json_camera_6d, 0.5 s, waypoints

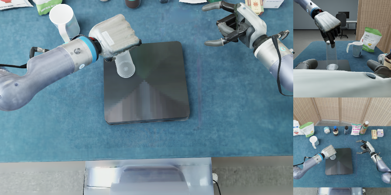R 156 -188 550, -100 -1 0, 1 -97 26, 89, tips -27 76 125, -45 156 130, -35 75 73, -49 70 65, -64 71 56. L -69 -124 585, 0 26 97, 87 -48 13, 37, tips 9 94 117, 30 128 142, 37 67 97, 46 70 74, 63 69 66. Camera 700, 0 -26 -97
{"right": {"position": [0.156, -0.188, 0.550], "rotation": [0.003, -0.258, -0.966, 0.007, -0.966, 0.258], "gripper": 0.089, "thumb": [-0.027, 0.076, 0.125], "index": [-0.045, 0.156, 0.130], "middle": [-0.035, 0.075, 0.073], "ring": [-0.049, 0.070, 0.065], "little": [-0.064, 0.071, 0.056]}, "left": {"position": [-0.069, -0.124, 0.585], "rotation": [-0.500, -0.836, 0.224, 0.866, -0.483, 0.130], "gripper": 0.037, "thumb": [0.009, 0.094, 0.117], "index": [0.030, 0.128, 0.142], "middle": [0.037, 0.067, 0.097], "ring": [0.046, 0.070, 0.074], "little": [0.063, 0.069, 0.066]}}

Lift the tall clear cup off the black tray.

{"right": {"position": [0.167, -0.152, 0.569], "rotation": [0.002, -0.259, -0.966, 0.007, -0.966, 0.259], "gripper": 0.096, "thumb": [-0.027, 0.077, 0.124], "index": [-0.044, 0.155, 0.130], "middle": [-0.035, 0.075, 0.073], "ring": [-0.049, 0.070, 0.065], "little": [-0.064, 0.071, 0.056]}, "left": {"position": [-0.060, -0.132, 0.561], "rotation": [-0.555, -0.754, 0.352, 0.820, -0.568, 0.076], "gripper": 0.000, "thumb": [0.009, 0.093, 0.117], "index": [0.030, 0.128, 0.142], "middle": [0.037, 0.067, 0.097], "ring": [0.046, 0.070, 0.074], "little": [0.063, 0.069, 0.066]}}
